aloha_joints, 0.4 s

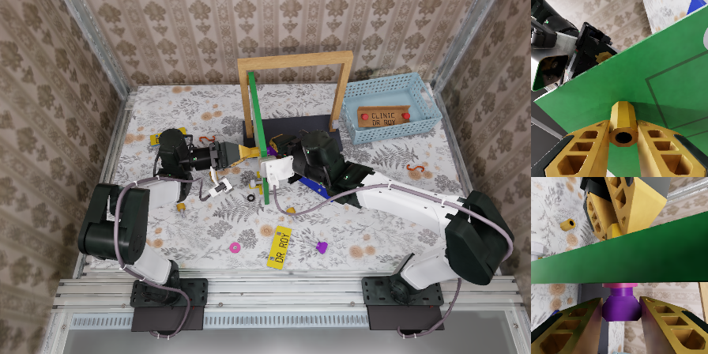R joints 47 82 53 5 1 -72, 309 20 226, 64 66 -40, 49 6 87, 33. L joints -11 89 35 53 72 118, 303 92 227, 14 -99 0, 44 7 -90, 24. Camera -181 22 950, 49 3 -87, 0 -100 -3
[-0.188, 1.546, 0.610, 0.925, 1.258, 2.051, 0.26, 0.828, 1.430, 0.928, 0.095, 0.019, -1.252, 0.36]

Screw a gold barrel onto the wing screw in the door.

[-0.189, 1.551, 0.613, 0.929, 1.266, 2.050, 0.48, 0.818, 1.432, 0.924, 0.101, -0.010, -1.257, 0.00]
